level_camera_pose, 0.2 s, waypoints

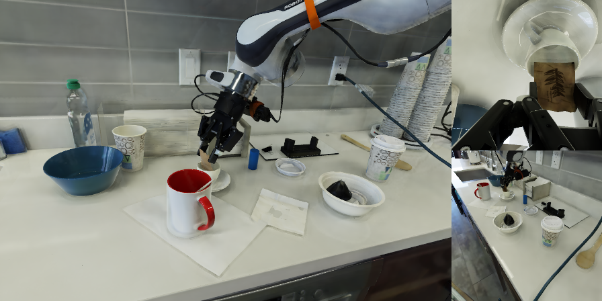R -25 304 587, -37 87 -34, 65 -2 -76, 41. Camera 395, 3 44 90, 100 -8 0
R494576397463587466565498424041

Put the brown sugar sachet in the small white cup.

R495580397465588470565500424001
